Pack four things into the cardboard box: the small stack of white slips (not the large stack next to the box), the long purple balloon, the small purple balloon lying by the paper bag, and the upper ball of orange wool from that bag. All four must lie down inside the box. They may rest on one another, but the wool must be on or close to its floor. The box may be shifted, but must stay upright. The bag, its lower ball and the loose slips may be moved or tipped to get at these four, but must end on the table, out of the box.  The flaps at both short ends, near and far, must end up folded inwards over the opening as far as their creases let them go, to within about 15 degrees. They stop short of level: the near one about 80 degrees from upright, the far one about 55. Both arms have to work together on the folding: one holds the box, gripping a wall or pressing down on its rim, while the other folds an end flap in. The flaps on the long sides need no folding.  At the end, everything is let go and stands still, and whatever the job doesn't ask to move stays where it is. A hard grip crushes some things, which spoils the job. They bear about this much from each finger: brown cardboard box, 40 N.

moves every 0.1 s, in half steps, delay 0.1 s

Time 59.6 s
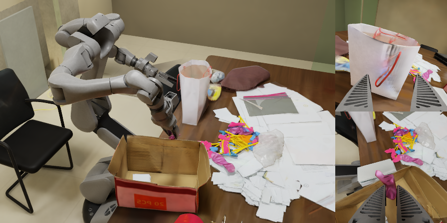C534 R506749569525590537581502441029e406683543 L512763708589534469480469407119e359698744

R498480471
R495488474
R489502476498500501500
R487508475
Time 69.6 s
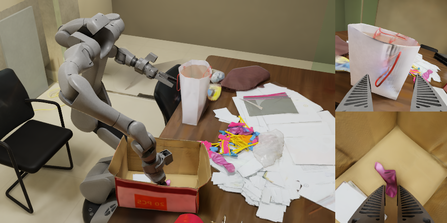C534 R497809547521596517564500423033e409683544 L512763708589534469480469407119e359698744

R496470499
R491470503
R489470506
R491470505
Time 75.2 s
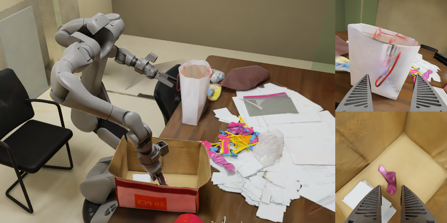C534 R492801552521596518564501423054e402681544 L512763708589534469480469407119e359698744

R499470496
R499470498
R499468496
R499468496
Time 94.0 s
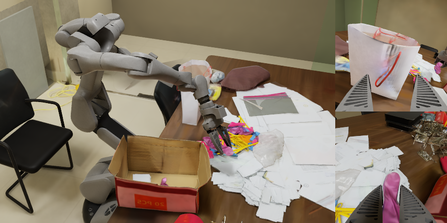C534 R572779582540577449422499438047e471680583 L512763708589534469480469407119e359698744

R502466506505488507490
R505472507503492503490
R505474507503492503490e490490484
R501472508505488507490e489490481
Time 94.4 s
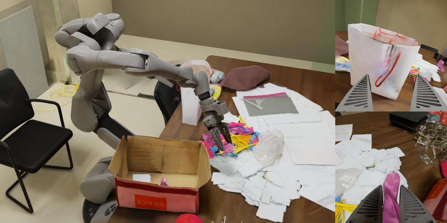C534 R572774582539579453426497433047e469675579 L512763708589534469480469407119e359698744

R502468499505488507490
R504466499504488505490
R505464502504488505490
R504466505504488505490
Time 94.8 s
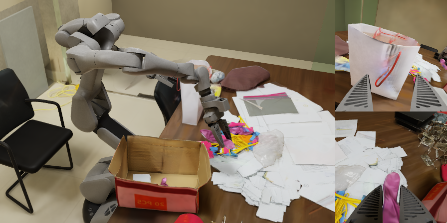C534 R572769582539582458431496427047e467673576 L512763708589534469480469407119e359698744

R506476504503492503490
R503476503503492503490
R499472504504490505490
R499466504505488507490
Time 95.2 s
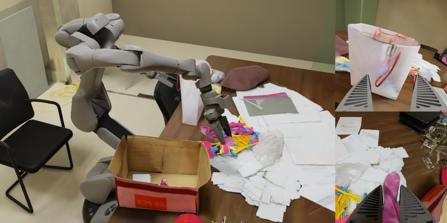C534 R572764582538584462436494423047e466670575 L512763708589534469480469407119e359698744

R499466503505488507490
R499466503506488504490
R499466503506488504490
R494468500506488504490
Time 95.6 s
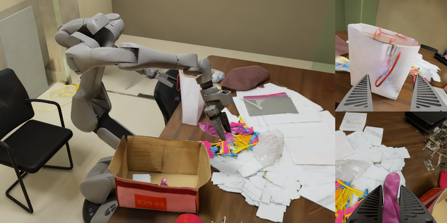C534 R571758582537587468443494418047e464666573 L512763708589534469480469407119e359698744

R487472498504488505490
R484474497504490505490
R482474498506490504490
R484474497506488504490
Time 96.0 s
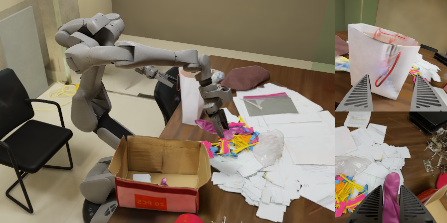C534 R568754581536589472449493414047e461663571 L512763708589534469480469407119e359698744

R482474498506488506490
R487478498504490505490
R484484497503494503490
R479488495503494501490
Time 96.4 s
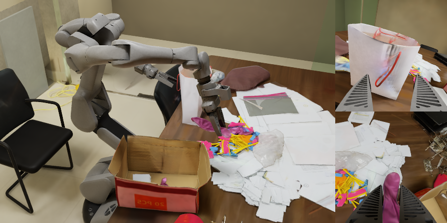C534 R564750580534591477455494411047e459661569 L512763708589534469480469407119e359698744

R475490494504492501490
R473492489503492503490e475476484
R472492487501494504490e477476489
R476486494503494501490
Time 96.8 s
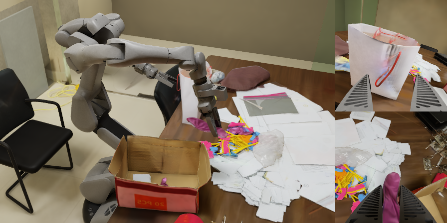C534 R559749578533592480458495409047e454659566 L512763708589534469480469407119e359698744

R474490492504492501490
R472494487503492503490
R472496487501494502490
R473498489501496502490e475480490
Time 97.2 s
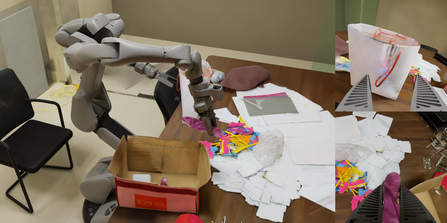C534 R554747576532593484462497407047e450656563 L512763708589534469480469407119e359698744

R473498489e475480490
R476492492502496499490
R474496492503494501490
R472500487503494501490
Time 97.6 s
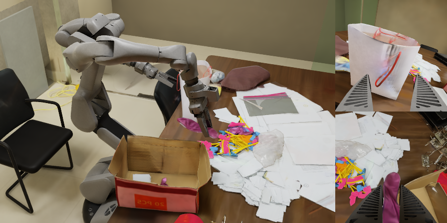C534 R548747574532594485464498407046e445654560 L512763708589534469480469407119e359698744

R470500487
R470500487501496502490e473486489
R473498489501494502490e476486492
R475494490500494500490
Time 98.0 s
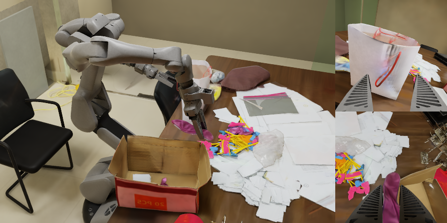C534 R542747572531594488466499406046e440653557 L512763708589534469480469407119e359698744

R473498489503496501490
R472500487503496501490
R472500487503494501490
R471500489
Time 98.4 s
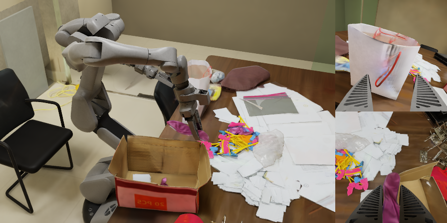C534 R537747570531595490469500405046e435652555 L512763708589534469480469407119e359698744

R470500487501496502490e473494491
R471498489501494502490e474494492
R473496491
R473498489502496499490
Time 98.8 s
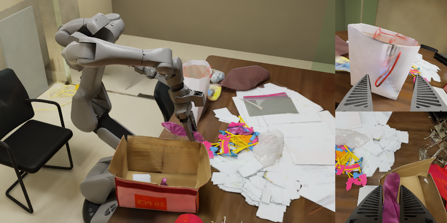C534 R531747568530595492472501404046e430652553 L512763708589534469480469407119e359698744

R470500487503496501490
R470500487503494501490
R471500489
R471500489503496501490
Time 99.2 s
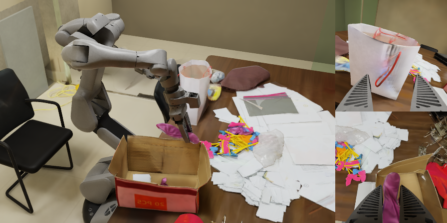C534 R526747565530595494474502403046e425653551 L512763708589534469480469407119e359698744

R472500487
R472500487501496502490
R471500489501494502490
R471500489503494501490
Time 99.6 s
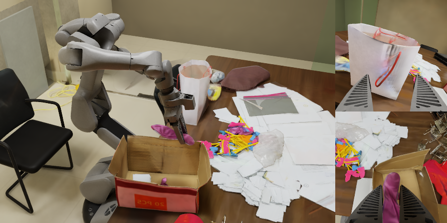C534 R521747563529596496476503403046e420655549 L512763708589534469480469407119e359698744

R471500489
R470500487501496502490
R470500487501494502490
R470502487
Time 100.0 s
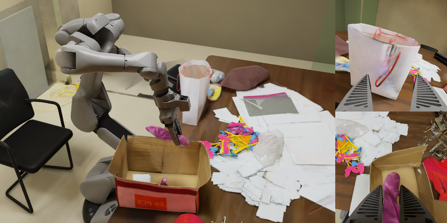C534 R515746561528596498479504402046e416657548 L512763708589534469480469407119e359698744

R469502490503496501490
R471500489
R473504489503496501490
R472508487501494502490
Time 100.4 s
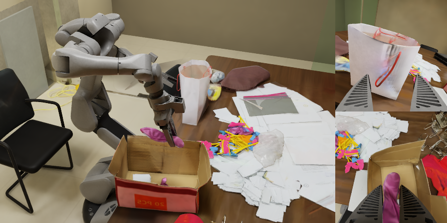C534 R509747559527596500481505402046e411660546 L512763708589534469480469407119e359698744

R473510489
R473510491502496499490e474504499
R473512489e472502499
R477502489499494498490
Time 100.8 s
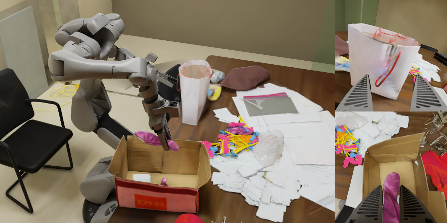C534 R503750557526596502483506402046e407663546 L512763708589534469480469407119e359698744

R475504490
R476508494503496501490
R483516493e484498502
R485522493499498498490e482498502
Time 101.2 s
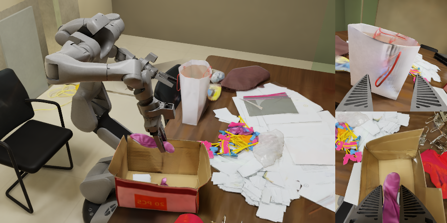C534 R499752555526596503485507401046e403665545 L512763708589534469480469407119e359698744

R491518493497496497490
R494516496
R490524495
R485526495499498498490
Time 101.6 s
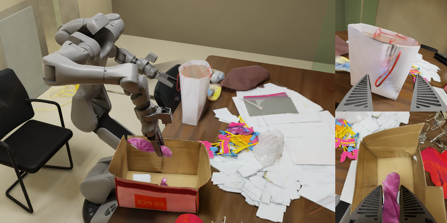C534 R496756554527596503487507401046e399667545 L512763708589534469480469407119e359698744

R486526497
R489518500e482506502
R493522498499498498490e486500503
R504518494496498495490
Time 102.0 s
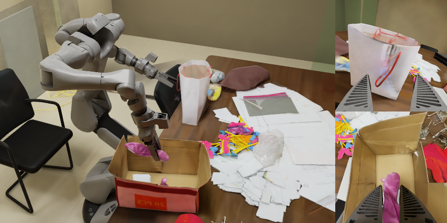C534 R493761553527596503487507401046e396671545 L512763708589534469480469407119e359698744

R504522499
R502528499
R497532499497498497490
R494536502
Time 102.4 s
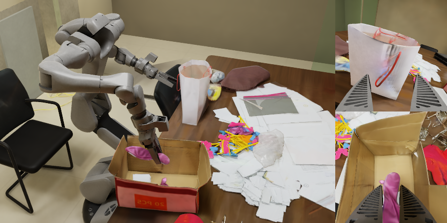C534 R494766552529596502488505401046e395673546 L512763708589534469480469407119e359698744

R501530502
R502520499
R496524501499500498490
R496530501
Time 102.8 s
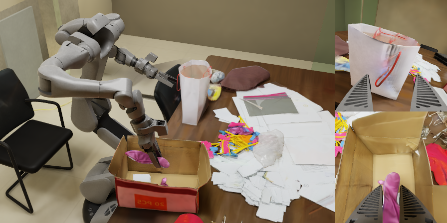C534 R494771552531595501488505401046e393677546 L512763708589534469480469407119e359698744

R501530502
R503532501497498497490
R497536503e489534506
R497534503
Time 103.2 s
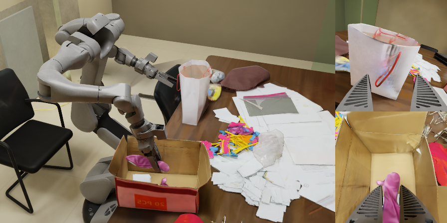C534 R494776552533595500489504401046e391682546 L512763708589534469480469407119e359698744

R496534501499500498490
R499524503
R510510498
R508518497497500497490
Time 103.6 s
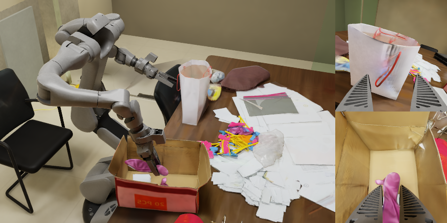C534 R493782553533594500488504401046e390685547 L512763708589534469480469407119e359698744

R498530501497500497490
R496534501
R508522499
R504528501499498496490
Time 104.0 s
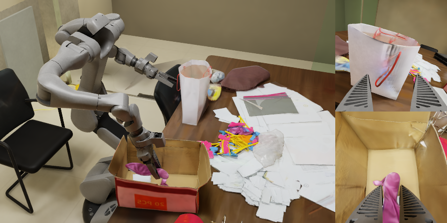C534 R493788552535594498488502401046e389686547 L512763708589534469480469407119e359698744

R500532500
R499522503
R495524504497500499490
R497526503
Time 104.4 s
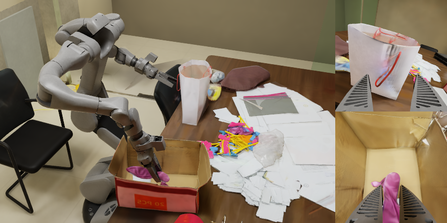C534 R494792552536593497488502401046e389686547 L512763708589534469480469407119e359698744

R497528503
R496528501499498498490
R498524501
R499520503
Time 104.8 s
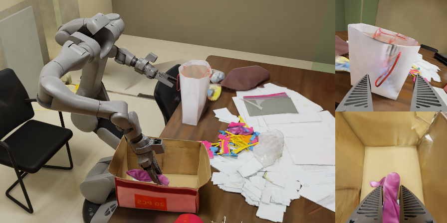C534 R494797552537593496488501401046e388687547 L512763708589534469480469407119e359698744

R497520503
R498518501497498499490
R499514498
R499514503
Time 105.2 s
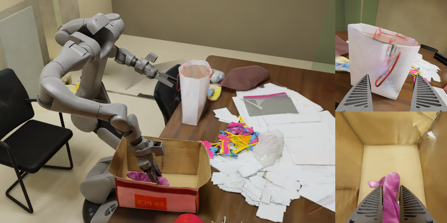C534 R494800552538592496489500401046e388688547 L512763708589534469480469407119e359698744

R498514501
R500512500
R500510500
R502510499e499512503
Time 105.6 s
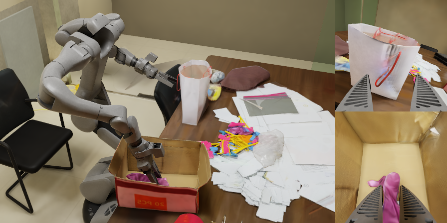C534 R493803553538593496489500401046e389688547 L512763708589534469480469407119e359698744

R502510499e497516503
R488520502
R490518502
R500512500
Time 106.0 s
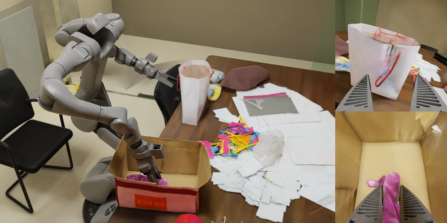C534 R493804553538593496489500401046e389689547 L512763708589534469480469407119e359698744

R502510499
R501510497
R501508497e497512503
Re495514504
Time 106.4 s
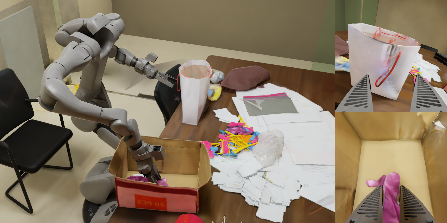C534 R494806552538592496489500401046e390689547 L512763708589534469480469407119e359698744

R489512504
R492506503
hold
hold
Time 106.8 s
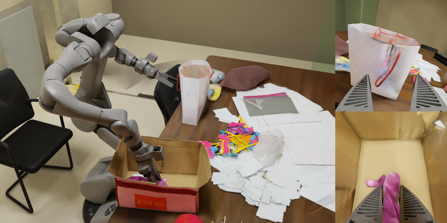C534 R494807553538593496489500401046e389690547 L512763708589534469480469407119e359698744

hold
hold
R502498499500500500522
R502496499500500500522
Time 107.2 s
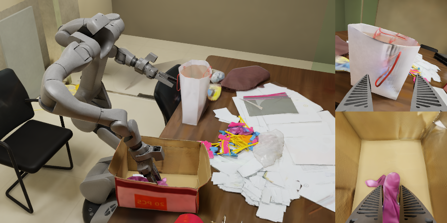C534 R494807553538592496489500401047e389690547 L512763708589534469480469407119e359698744

R498498501500500500520
hold
R502486499
R502476499
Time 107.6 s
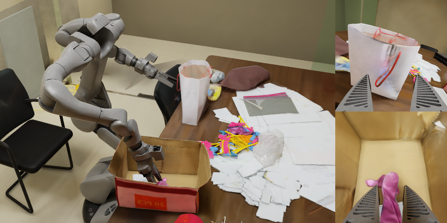C534 R493806553538593496489500401066e389690547 L512763708589534469480469407119e359698744

R506466500502500499500
R511460500
R506462500504500501500
R506464500
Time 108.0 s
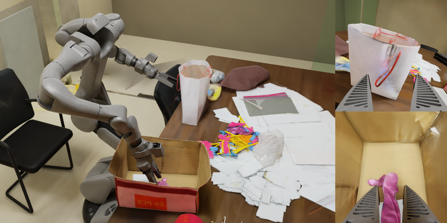C534 R493801553537593497490500401066e388689548 L512763708589534469480469407119e359698744

R504468499
R503468501503500501500
R503468501
R501470502503498501500
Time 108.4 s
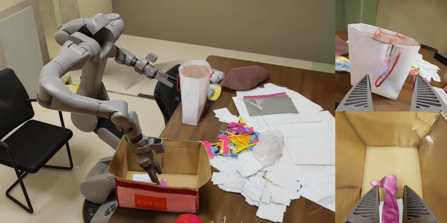C534 R494795552536593498490501400066e388687547 L512763708589534469480469407119e359698744

R499470503
R499470503
R501468502504500501500
R501468502
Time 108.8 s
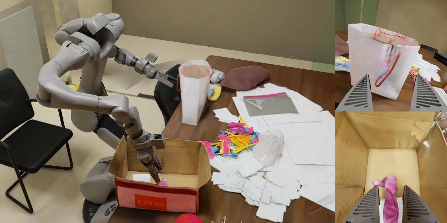C534 R494789552535594499492502400066e389686547 L512763708589534469480469407119e359698744

R501468502
R499470503
R498470501503500501500
R498470501
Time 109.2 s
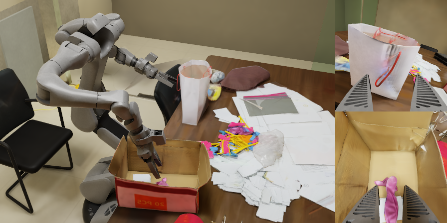C534 R493783552535594500492503400066e389685547 L512763708589534469480469407119e359698744

R501468502
R503468501503498501500
R501468502
R498470501e504490499
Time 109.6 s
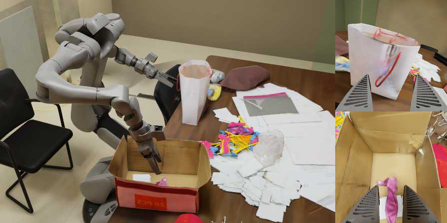C534 R494777553534594502493504400066e389682547 L512763708589534469480469407119e359698744

R498480501
R503480501503500501500
R502474506
R499472504503498501500e506484498
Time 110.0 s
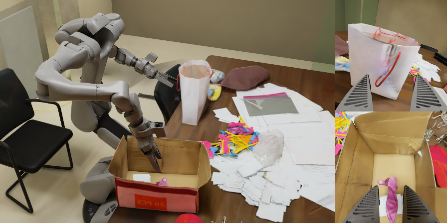C534 R494772553533594502494505400066e390680547 L512763708589534469480469407119e359698744

R499470504
R503466503503500501500
R503466503
R499470503503498501500
